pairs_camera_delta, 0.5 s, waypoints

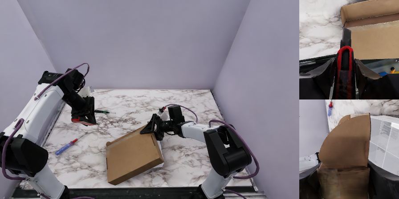R -18 182 794, -88 17 44, 44 60 67, 60. L -275 100 691, 26 57 78, 96 -24 -15, 32. Camera 816, 2 -70 -71

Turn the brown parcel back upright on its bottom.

R: position x=-13 y=-74 z=-56 rotation rx=+8.5 ry=+1.0 rz=+1.4 grip=-40 | L: position x=-65 y=-30 z=+0 rotation rx=+8.2 ry=-6.6 rz=+10.9 grip=-32
